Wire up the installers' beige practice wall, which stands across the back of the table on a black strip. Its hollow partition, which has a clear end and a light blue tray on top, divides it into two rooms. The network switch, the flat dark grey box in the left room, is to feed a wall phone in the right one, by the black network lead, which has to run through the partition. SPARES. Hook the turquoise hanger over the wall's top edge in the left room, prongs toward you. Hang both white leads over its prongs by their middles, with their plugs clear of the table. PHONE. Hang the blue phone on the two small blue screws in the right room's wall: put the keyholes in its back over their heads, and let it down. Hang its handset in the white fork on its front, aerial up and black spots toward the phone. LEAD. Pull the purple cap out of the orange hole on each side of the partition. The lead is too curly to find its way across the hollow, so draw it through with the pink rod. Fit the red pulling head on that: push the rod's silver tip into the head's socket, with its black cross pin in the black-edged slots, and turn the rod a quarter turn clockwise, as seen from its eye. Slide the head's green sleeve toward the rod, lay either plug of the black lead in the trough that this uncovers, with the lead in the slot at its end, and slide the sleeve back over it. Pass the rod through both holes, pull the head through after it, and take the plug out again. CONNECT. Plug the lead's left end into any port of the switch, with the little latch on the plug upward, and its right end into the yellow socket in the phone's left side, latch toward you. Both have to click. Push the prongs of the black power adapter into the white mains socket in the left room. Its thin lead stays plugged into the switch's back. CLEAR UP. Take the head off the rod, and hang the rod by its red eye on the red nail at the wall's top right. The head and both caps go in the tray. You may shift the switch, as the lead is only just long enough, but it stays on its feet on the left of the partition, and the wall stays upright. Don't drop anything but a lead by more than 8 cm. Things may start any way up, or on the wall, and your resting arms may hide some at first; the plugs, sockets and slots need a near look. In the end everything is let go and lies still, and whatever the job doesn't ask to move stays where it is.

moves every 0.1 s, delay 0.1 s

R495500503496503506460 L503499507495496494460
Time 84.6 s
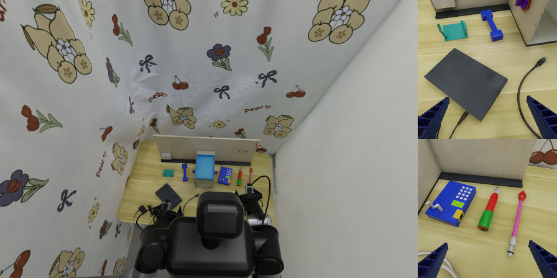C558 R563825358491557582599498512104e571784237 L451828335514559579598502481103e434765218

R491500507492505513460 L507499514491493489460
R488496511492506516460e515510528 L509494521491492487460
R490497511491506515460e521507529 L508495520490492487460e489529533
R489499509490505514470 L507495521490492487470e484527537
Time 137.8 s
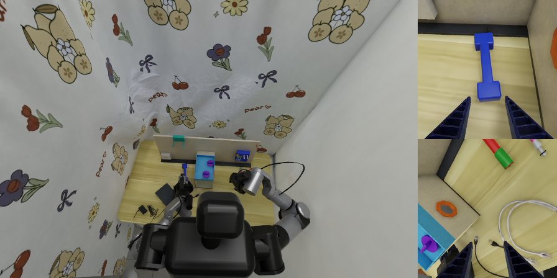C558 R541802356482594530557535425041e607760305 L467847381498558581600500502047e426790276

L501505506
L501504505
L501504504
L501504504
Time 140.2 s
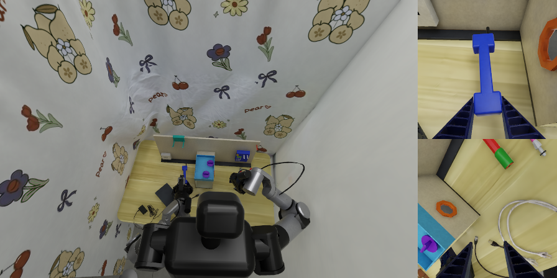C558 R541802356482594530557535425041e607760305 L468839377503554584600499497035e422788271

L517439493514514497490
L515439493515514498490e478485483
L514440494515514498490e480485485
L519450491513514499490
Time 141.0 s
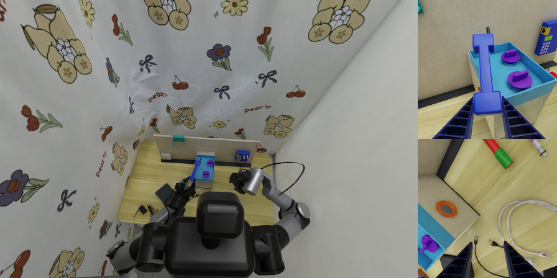C558 R541802356482594530557535425041e607760305 L484804368540526588591504458035e407778264

L532504489502511506490
L534508491501510507490
L535507492501510507490e508508519
L523504495501507505490
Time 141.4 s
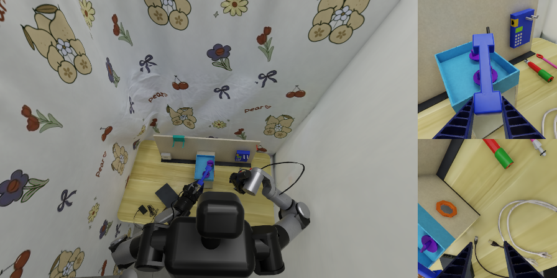C558 R541802356482594530557535425041e607760305 L498807363550529581582512445035e408779270

L522504498501506505490
L529509499502507508490
L536510499502508509490
L522505500501505505490
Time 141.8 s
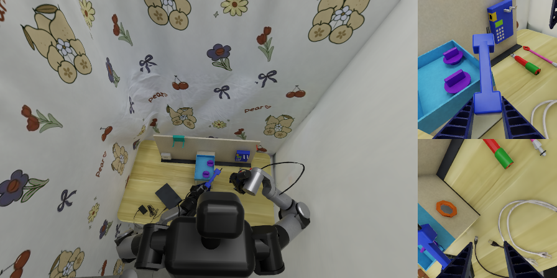C558 R541802356482594530557535425041e607760305 L509811361555533577575520437035e412782276

L521508498503507504490
L527513497505510505490
L530514496505510504490
L518508499504506503490
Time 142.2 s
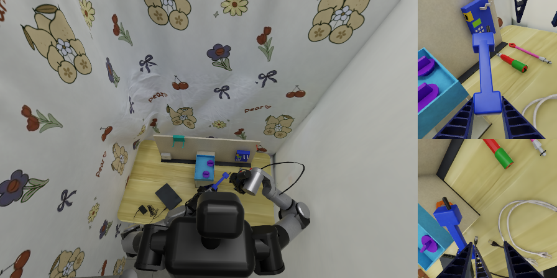C558 R541802356482594530557535425041e607760305 L519816359561534571566527430035e416784282

L515506499503505503490
L516505500504506502490
L516505499504506502490
L511505500503504502490
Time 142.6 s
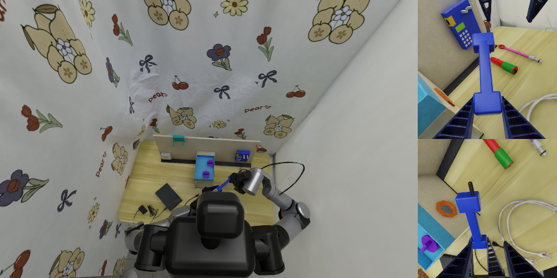C558 R541802356482594530557535425041e607760305 L525820358566534568559532426035e420786285

L510502500502504501490
L508502500502503501490
L507501501502503501490e504502500
L506500501502502501490
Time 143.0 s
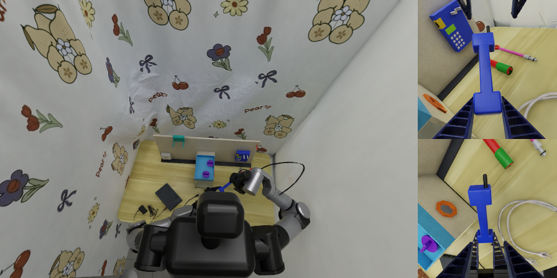C558 R541802356482594530557535425041e607760305 L529822357568534565555535424035e421786287

L504500502502501500490
L504501501502502500490
L505501500
L503499501
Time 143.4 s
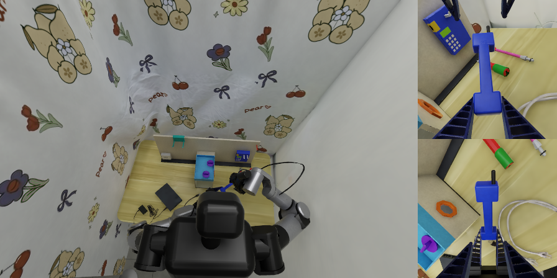C558 R541802356482594530557535425041e607760305 L531823357569533564553537424035e423787286

L502497501
L501498502
L501498502
L501497502
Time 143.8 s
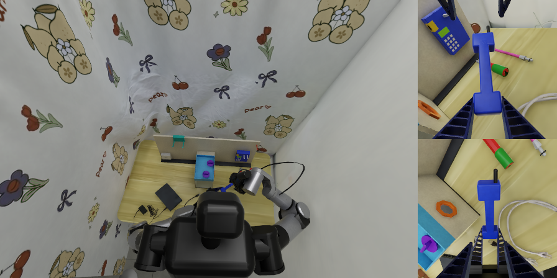C558 R541802356482594530557535425041e607760305 L531823357570533564553537423035e423787286

L501497501
L500498501
hold
hold
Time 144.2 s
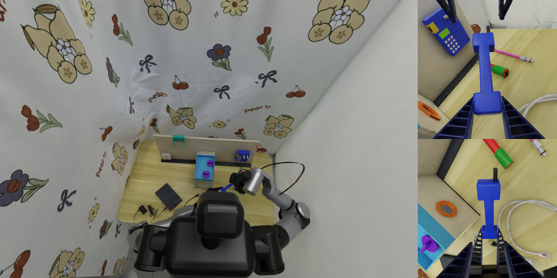C558 R541802356482594530557535425041e607760305 L532823357570532564553537424035e423787286

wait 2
R497515503500500499494
R495526506501500499494
R495526503
R496521503e501498500
R496519504500501499500e501496502
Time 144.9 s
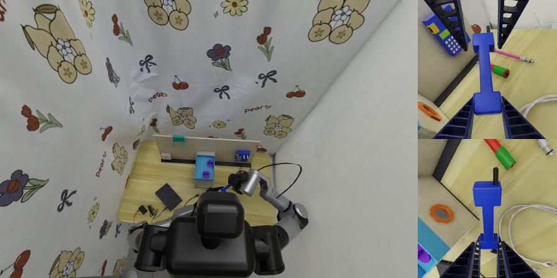C558 R539810357482593531557535426035e606763304 L532823357570532564553537424035e423787286

R499516504
R497513503
R498509502
R499508501
